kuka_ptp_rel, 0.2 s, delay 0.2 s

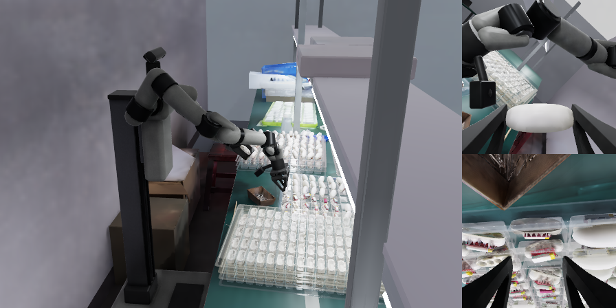R joints -52 10 -63 -61 -64 -30 -58, 542 -11 76, 28 -5 -96, 16 99 0, 45. L joints 15 73 -16 -124 85 1 -57, 363 102 204, 32 -92 24, -73 -7 68, 58. Camera 496 -1753 859, -10 93 -34, 99 11 0

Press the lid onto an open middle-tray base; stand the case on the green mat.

R: PTP_REL {A1 0.09, A2 -0.30, A3 0.12, A4 0.43, A5 -0.23, A6 -0.11, A7 0.11}
R: GRIP(46.4)
L: PTP_REL {A1 0.07, A2 -0.17, A3 -0.05, A4 0.15, A5 -0.32, A6 -0.29, A7 -0.36}
L: GRIP(53.0)
